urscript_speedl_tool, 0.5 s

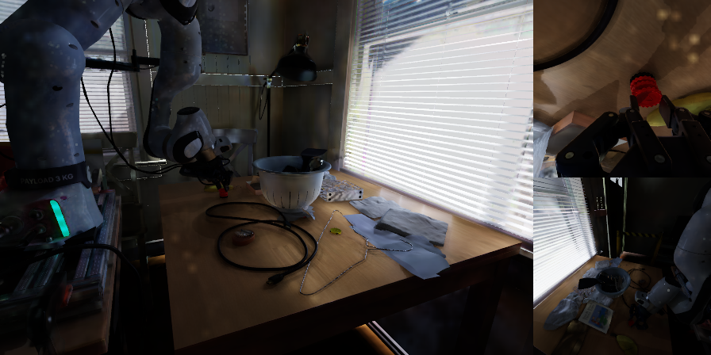R -168 333 1023, 20 86 46, -91 -1 41, 31. Camera 373, 0 28 96, 100 -1 0

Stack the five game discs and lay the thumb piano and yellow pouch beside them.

speedl(in_tool([0.000, 0.000, 0.000, 0.00, 0.00, 0.00]), a=5)
rq_move(254)
